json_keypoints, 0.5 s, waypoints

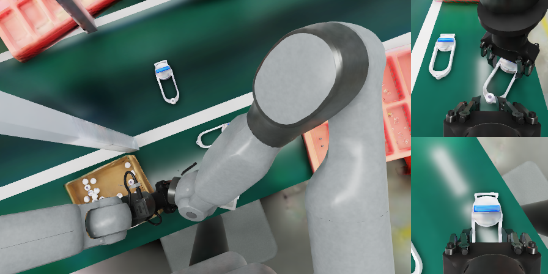R 198 -105 15, -9 -15 -98, -87 50 1, 55. L 240 -24 50, 0 -62 -79, -100 0 0, 29. Camera 280 -111 871, 10 -2 -99, -35 -94 -2
{"right": {"points": [209.0, -86.9, 132.7, 230.4, -123.4, 14.4, 165.4, -86.4, 14.9]}, "left": {"points": [239.3, 50.4, 144.4, 215.1, -23.6, 49.9, 263.9, -23.6, 50.0]}}

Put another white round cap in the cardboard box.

{"right": {"points": [209.1, -86.9, 132.7, 212.4, -113.2, 14.5, 183.4, -96.6, 14.7]}, "left": {"points": [235.3, 38.9, 119.9, 211.1, -35.1, 25.5, 259.6, -35.2, 25.6]}}
